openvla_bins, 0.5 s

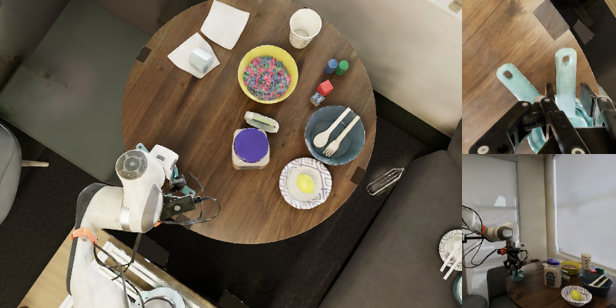R -179 111 1405, 10 25 96, -95 33 1, 35. Camera 1481, 0 -14 -99

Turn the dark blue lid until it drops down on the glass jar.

129 120 108 128 128 128 102
